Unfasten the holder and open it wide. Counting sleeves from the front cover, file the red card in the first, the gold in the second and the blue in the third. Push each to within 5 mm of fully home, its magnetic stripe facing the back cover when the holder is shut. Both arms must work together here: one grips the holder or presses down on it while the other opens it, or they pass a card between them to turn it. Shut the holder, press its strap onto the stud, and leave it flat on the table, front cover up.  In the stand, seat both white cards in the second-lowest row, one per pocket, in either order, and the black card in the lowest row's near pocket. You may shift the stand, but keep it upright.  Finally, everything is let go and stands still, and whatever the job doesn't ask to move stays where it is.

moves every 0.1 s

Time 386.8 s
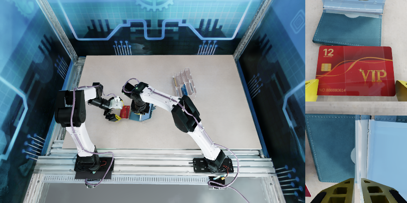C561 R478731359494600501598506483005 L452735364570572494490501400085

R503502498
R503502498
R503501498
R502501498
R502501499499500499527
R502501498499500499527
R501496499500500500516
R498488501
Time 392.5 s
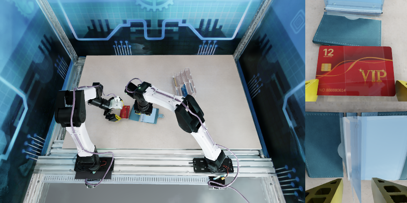C561 R482729357495600501599505484032 L452735364570572494490501400085

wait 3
R500497499
R500494499
R500490499
R500486500
R500488500501500506500
R502492500502500512500
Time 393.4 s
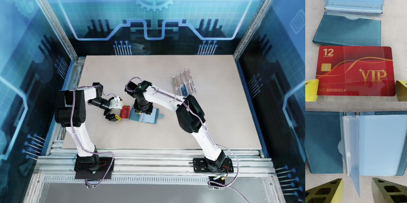C561 R484726357494600501598506484032 L452735364570572494490501400085

R503497499502500516500
R498501502503500520500
R490504505504499523500
R487505505504499524500
R484503506504498519500
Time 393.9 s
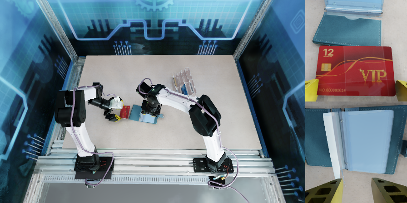C561 R490726355478598503596522482032 L452735364570572494490501400085

R482501507504498514500
R482500507503498510500
R486502504502499507500
R490503502501499505500
R492504501501499504500
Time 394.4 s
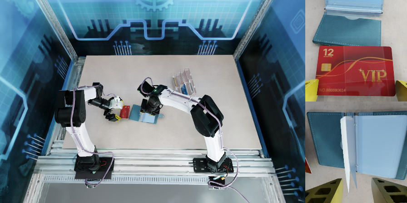C561 R487725357470595505594530483032 L452735364570572494490501400085

R493503500500499504500
R495503500
R497501500
hold
hold
